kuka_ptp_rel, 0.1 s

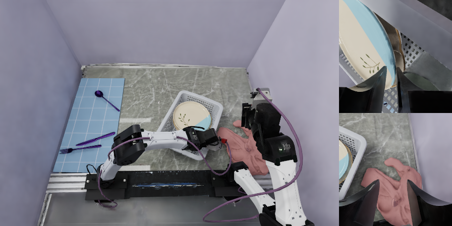R joints 10 40 67 -58 22 -4, 194 -336 317, 85 -23 -47, -13 -96 25, 45. L joints -76 119 92 -35 -29 35, 214 -124 97, 57 -28 -78, -78 13 -61, 16. Camera -175 24 970, 50 -3 -86, -2 -100 2

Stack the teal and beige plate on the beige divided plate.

R: GRIP(45.8)
L: PTP_REL {A1 -0.20, A2 -0.36, A3 1.82, A4 -3.00, A5 0.72, A6 -0.80}
